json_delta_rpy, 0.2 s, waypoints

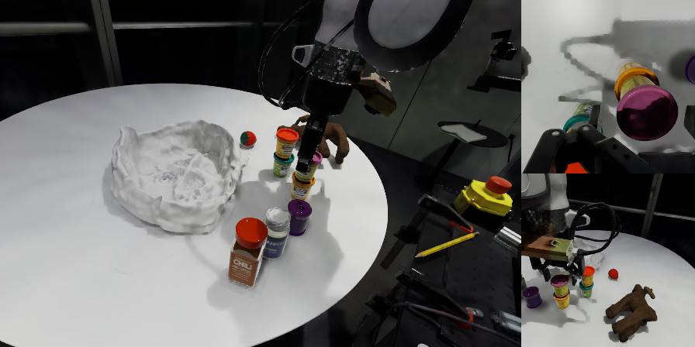R 453 57 98, 3 0 -100, -35 94 -1, 76. Camera 278 477 366, 45 -68 -58, -77 -63 14

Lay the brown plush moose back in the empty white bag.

{"arm": {"position": {"x": -5.7, "y": -0.5, "z": 11.6}, "rotation": {"roll": -0.1, "pitch": 0.0, "yaw": 0.0}, "grip": 0.90}}
